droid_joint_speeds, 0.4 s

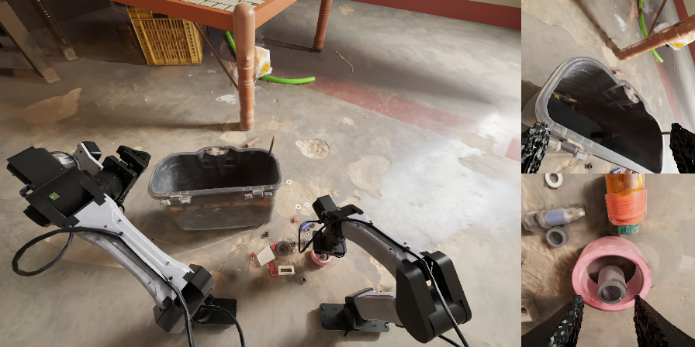R joints 21 78 45 -56 0 24, 189 -156 60, 0 -1 -100, -6 -100 1, 41. L joints 58 76 107 -84 50 -9, 237 368 421, 85 -7 -52, 37 -63 69, 94. Camera -101 56 850, 62 2 -78, 4 -100 1

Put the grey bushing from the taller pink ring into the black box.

[0.00, -0.01, -0.02, 0.04, 0.00, 0.00, 0.57, 0.01, -0.03, -0.04, 0.03, 0.02, -0.02, 0.00]
